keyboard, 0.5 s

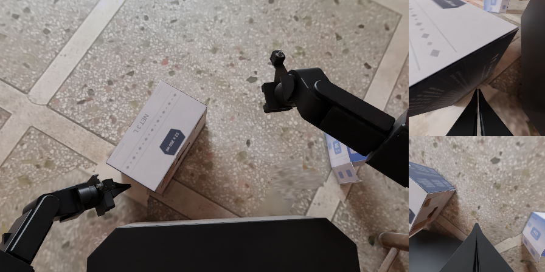R 196 728 265, -19 98 7, 97 18 19, 0. L -191 859 58, 75 58 30, 39 -3 -92, 1. Camera 950, 3 97 24, 100 -4 0

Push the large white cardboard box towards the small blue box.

L> a40 r63 w27 k3 e14 j11 z42
